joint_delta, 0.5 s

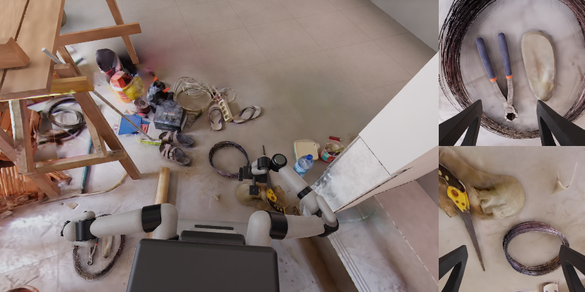R joints -35 67 -31 -125 -21 -51 -90, 360 -178 338, 1 1 -100, 4 100 1, 89. L joints -21 91 -75 -60 66 5 -35, 88 652 133, 4 1 -100, -8 -100 -1, 53. Camera -107 -7 1415, 52 0 -85, 4 -100 3

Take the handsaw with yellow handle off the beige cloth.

R492502417554369571633500 L500500500500500500500502
